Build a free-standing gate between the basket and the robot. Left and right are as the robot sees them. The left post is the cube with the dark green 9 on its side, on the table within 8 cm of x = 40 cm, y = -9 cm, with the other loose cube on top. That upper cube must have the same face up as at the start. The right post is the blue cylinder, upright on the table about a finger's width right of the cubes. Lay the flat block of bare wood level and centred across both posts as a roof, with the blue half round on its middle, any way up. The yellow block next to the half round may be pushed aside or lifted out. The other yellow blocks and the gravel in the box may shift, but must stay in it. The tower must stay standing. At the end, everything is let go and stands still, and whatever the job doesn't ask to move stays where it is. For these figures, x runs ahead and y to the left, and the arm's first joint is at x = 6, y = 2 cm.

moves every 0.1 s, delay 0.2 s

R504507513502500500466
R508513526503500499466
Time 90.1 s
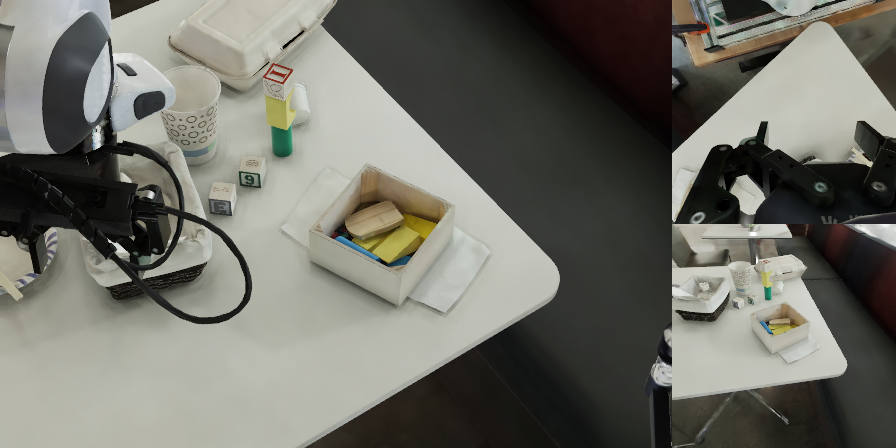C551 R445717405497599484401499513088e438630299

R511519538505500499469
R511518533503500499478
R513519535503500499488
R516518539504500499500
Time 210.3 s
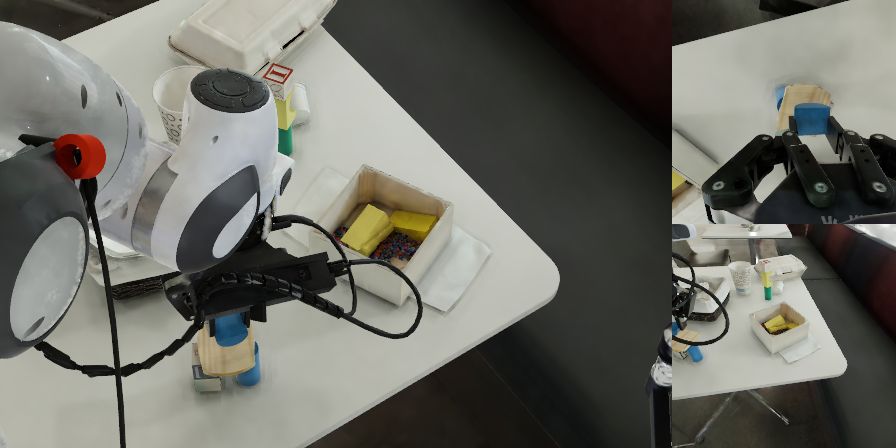C551 R471766425492600498406492466035e441621347

R497504512502504499490
R497505513502503499490
R498504513501503499490
R498502514
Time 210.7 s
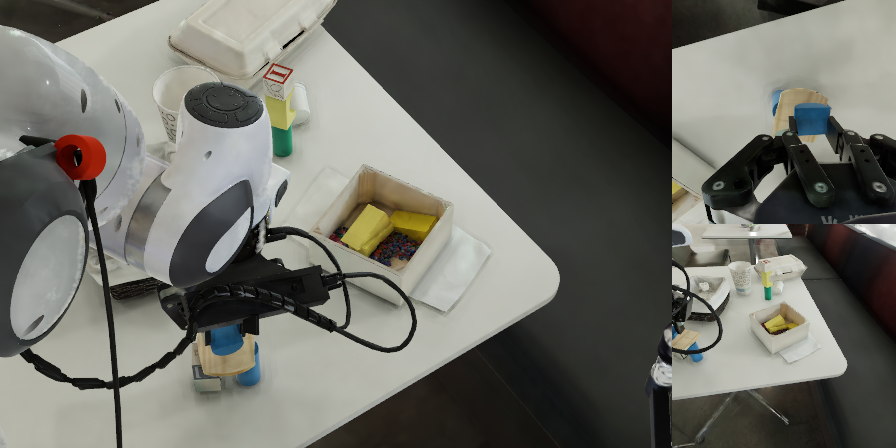C551 R470767424492600499406492467035e441621347

R499500515
R500498515
R500497516
R500497516
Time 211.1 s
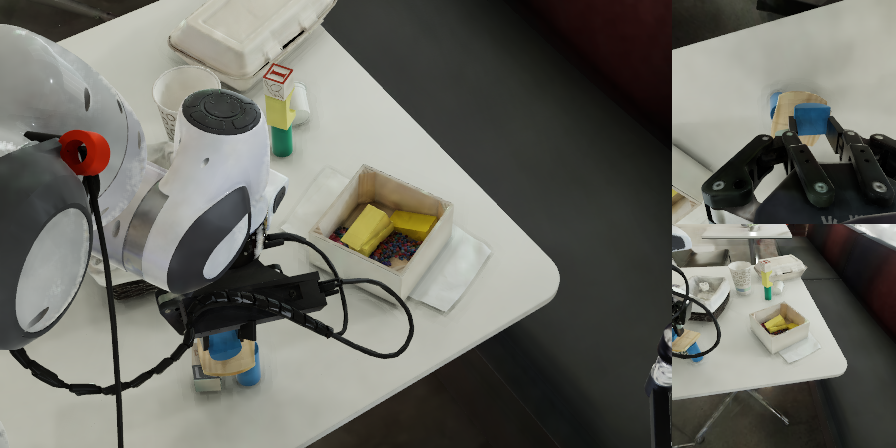C551 R470769424492600499406492468035e442621348

R500497514
R501498511
R501500507
R501501503
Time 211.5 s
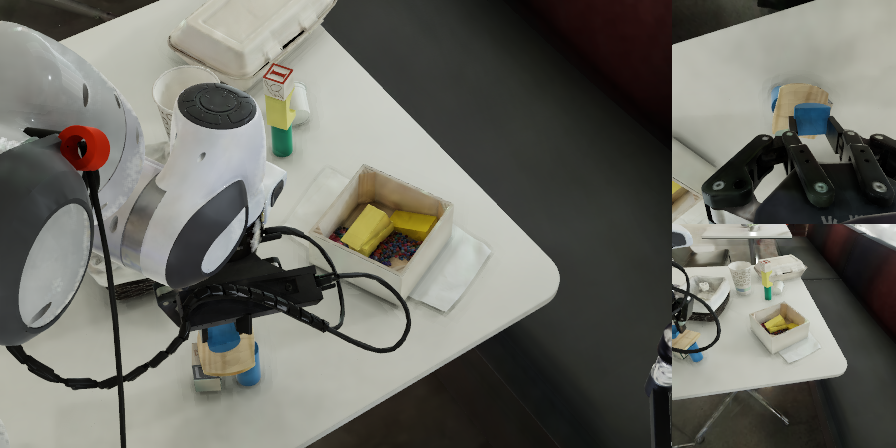C551 R469768427493600500405494470035e442621349

hold
hold
hold
R500499498
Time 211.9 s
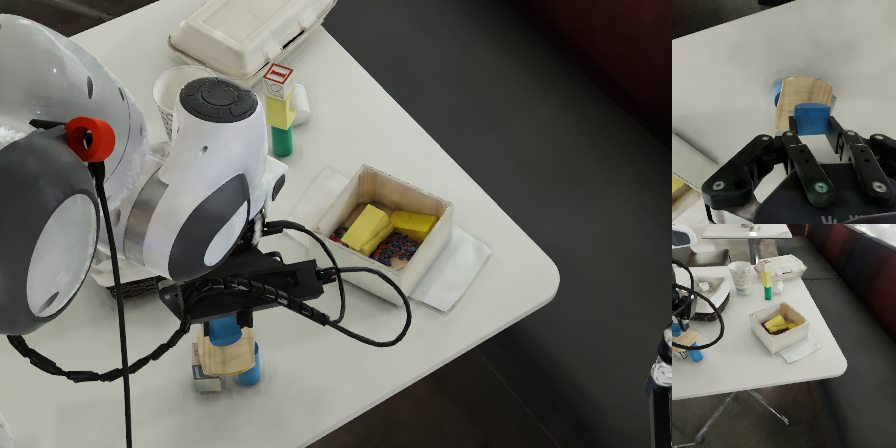C551 R470769428493600500405494470035e442621350

R500498499
R500498499
R500498498
R500498498
R500498499
R501502498
R502505498
R502508498
R502509498
R502511499
R503513499
R502513499
R502511499
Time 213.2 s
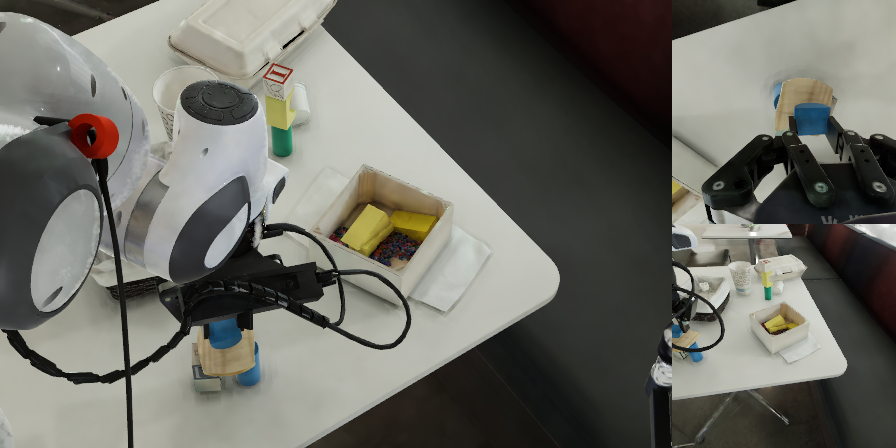C551 R470770428493600499405493470035e443622352

R502509499
R502506500
R502505500
R502504500
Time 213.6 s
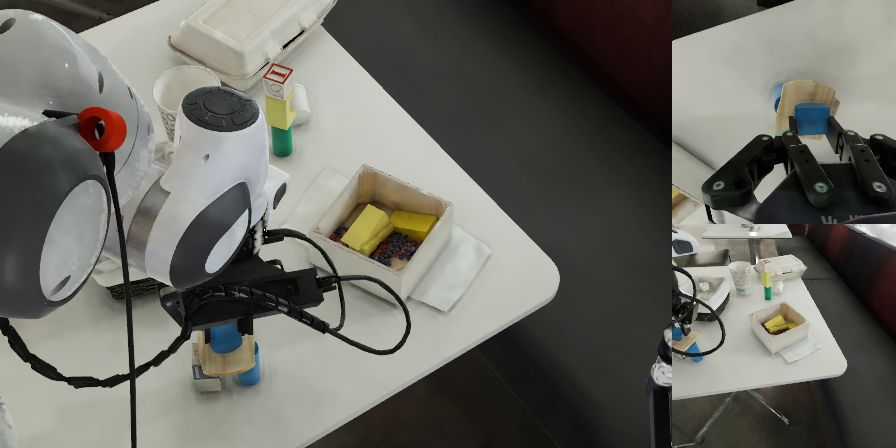C551 R470772427493600499405493471035e443622353

R502504500
R502504499
R501504499
R501502498
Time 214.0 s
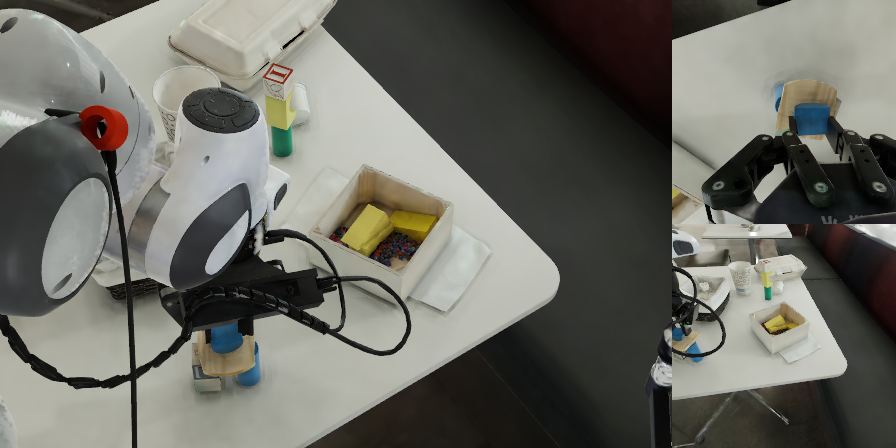C551 R470772428493600500405494471035e444622354

R501501499
hold
hold
hold
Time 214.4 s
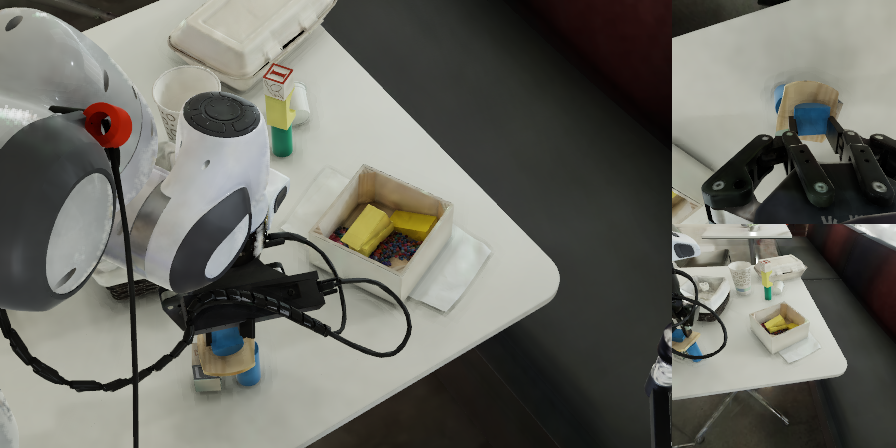C551 R470773428493600500405493470035e444622355

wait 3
R500499500500500500516
R500499500500500500516
R500499500500500500516
R500499500500500500509
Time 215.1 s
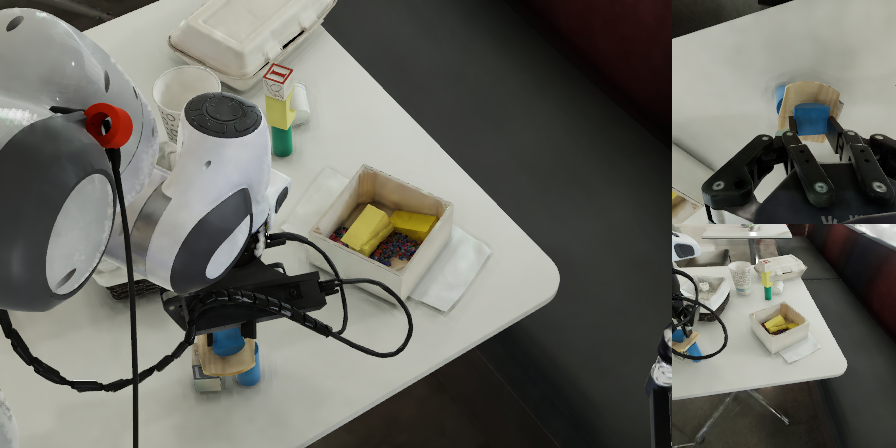C551 R470773427493600500405493470041e444622355

hold
hold
hold
hold
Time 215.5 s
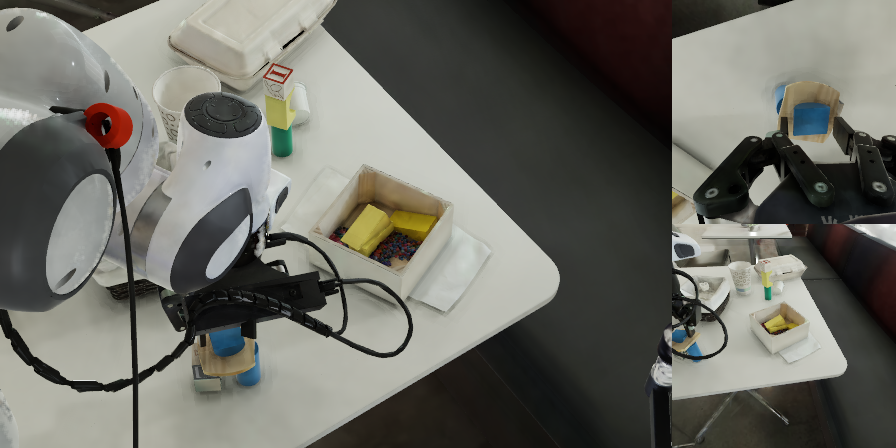C551 R470773427493600500405493470051e443622353

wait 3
R500476500
R500454501
R498433504500500500537
R497421507500500500537
R497439504499500499534
R498463499498501498525
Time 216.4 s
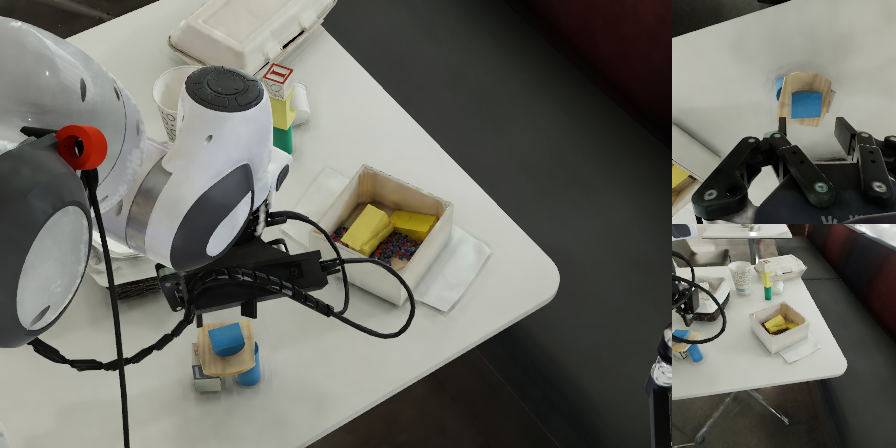C551 R470762429492600501405493469058e441621347

R499486495497501498517
R501499493496501498508
R501504494495502499500
R501504494495502499500
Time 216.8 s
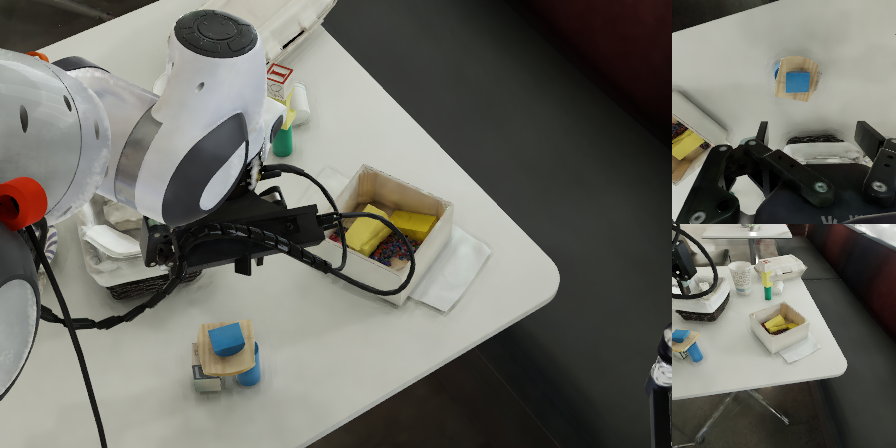C551 R469749431492600504405493468088e437620336

R501503496497501499500
R501502499
hold
hold
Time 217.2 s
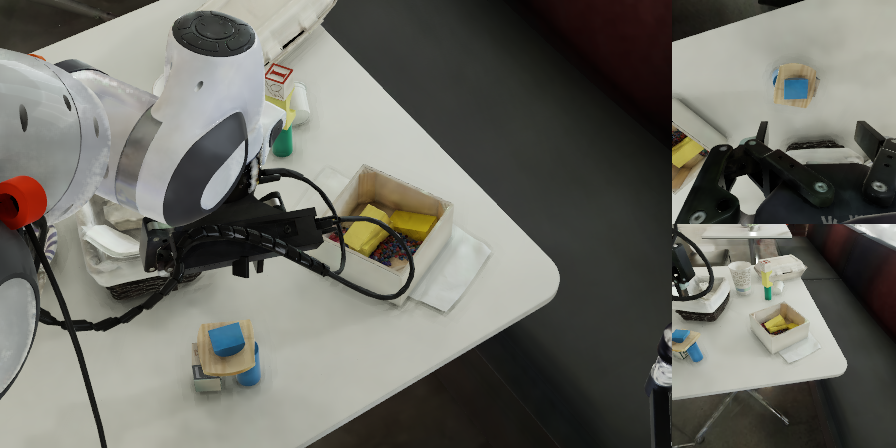C551 R469750429493600501405493469088e437620336

hold
R501499502
R501499502
R500499502
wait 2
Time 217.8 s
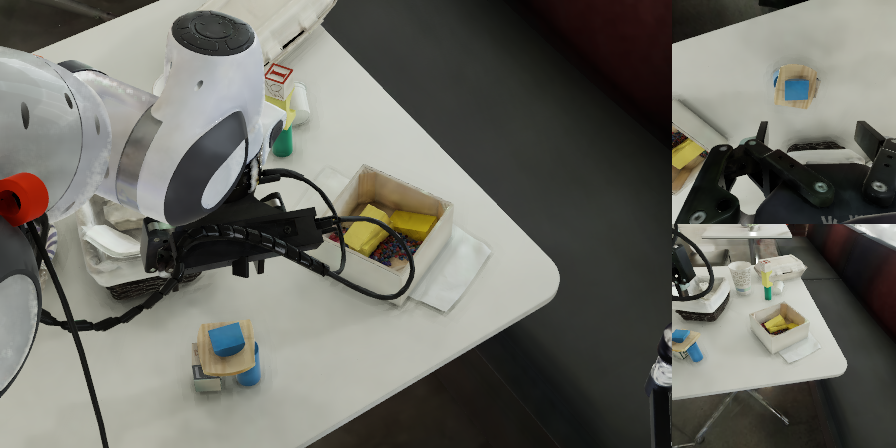C551 R470750430493600500405493470088e437620336

hold
hold
hold
hold
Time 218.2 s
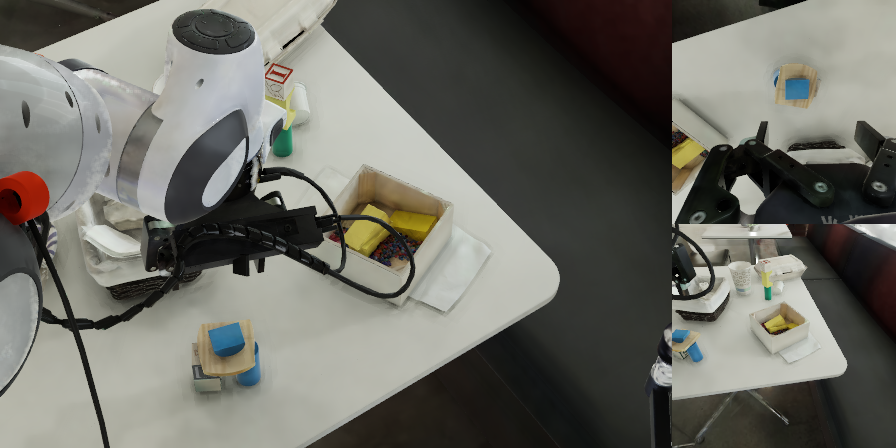C551 R470750430493600500405493470088e437620337

hold
hold
hold
hold
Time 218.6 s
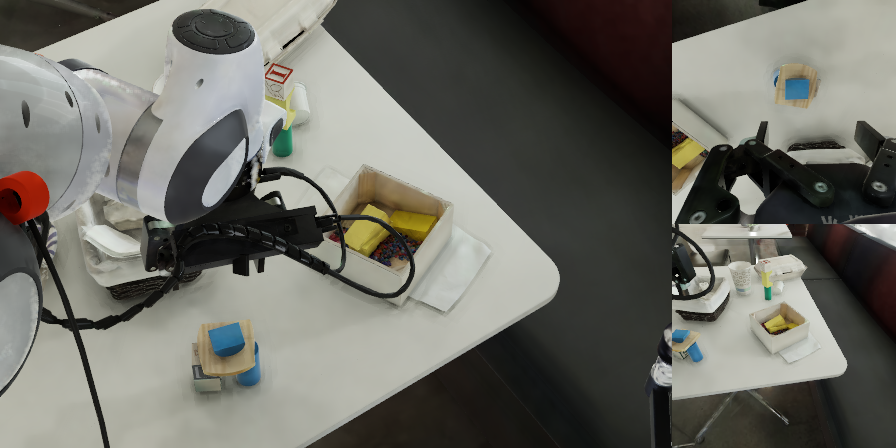C551 R470750430493600500405493470088e437620337

hold
hold
hold
hold
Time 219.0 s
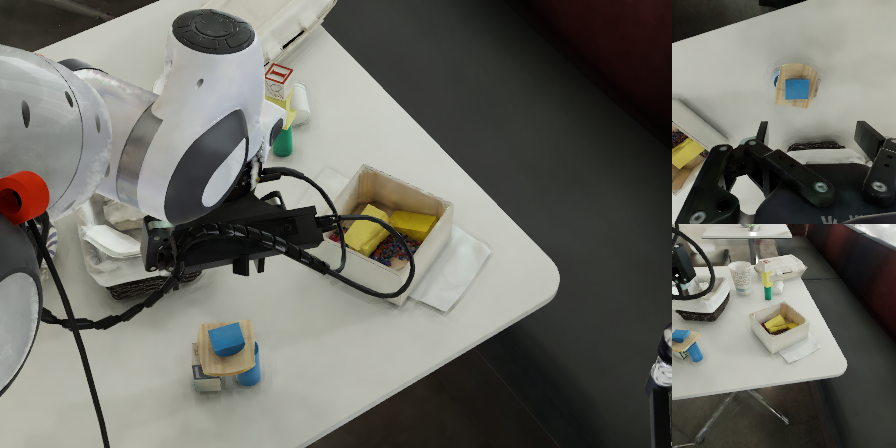C551 R470750430493600500405493470088e437620337

done
